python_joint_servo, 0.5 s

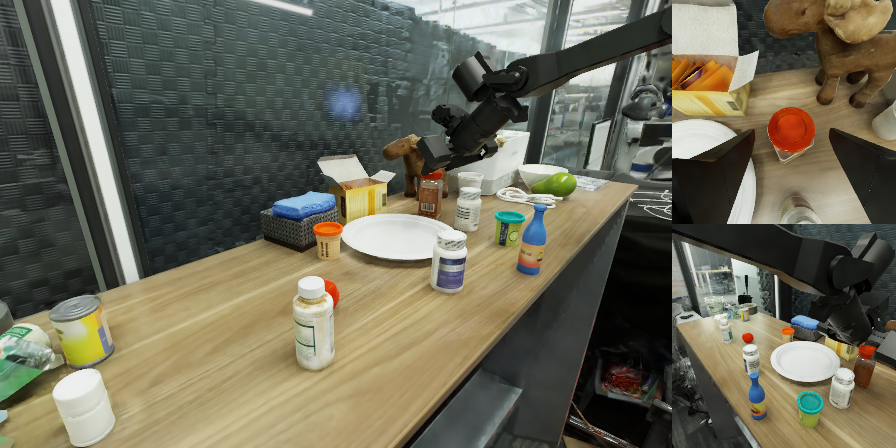R joints -10 132 114 -28 0 0, 603 -111 112, 68 -13 -72, -18 -98 0, 68. Camera 214 554 277, 68 -64 -36, -69 -72 -2
arm.servo_j([-0.181, 2.295, 1.981, -0.484, 0.005, -0.005])
arm.gripper.move(0.068)

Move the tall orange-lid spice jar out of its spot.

arm.servo_j([-0.180, 2.335, 2.022, -0.484, 0.005, -0.005])
arm.gripper.move(0.069)
